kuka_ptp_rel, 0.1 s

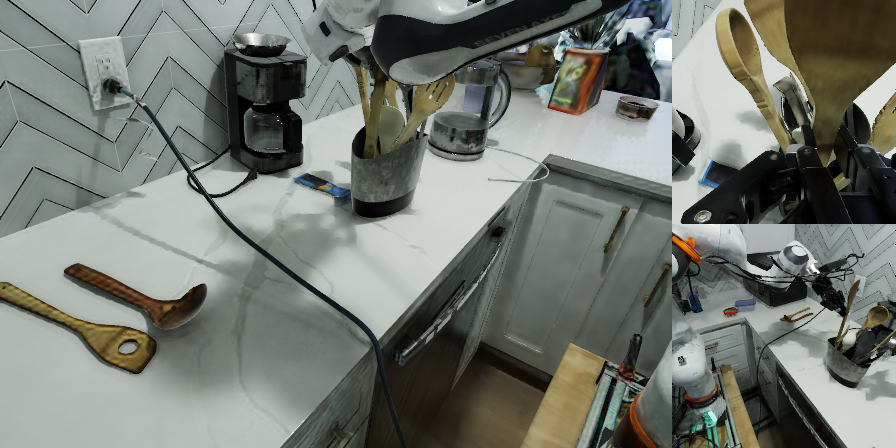R joints -2 -10 4 -118 -57 117 -83, 581 -147 285, 28 -76 -59, -94 -33 -2, 20. Camera 142 535 471, 51 -68 -53, -77 -63 6

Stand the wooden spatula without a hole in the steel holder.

PTP_REL {A1 -0.06, A2 0.51, A3 0.01, A4 -0.83, A5 -0.72, A6 0.71, A7 1.34}
GRIP(0.0)
